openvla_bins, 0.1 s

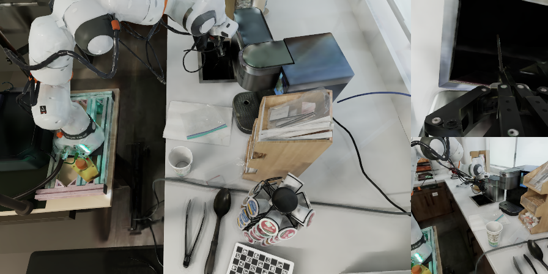R 68 -372 1216, 16 40 90, -22 -88 43, 2. Camera 1002, 0 -45 -89

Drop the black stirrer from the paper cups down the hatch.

128 128 128 128 128 128 1
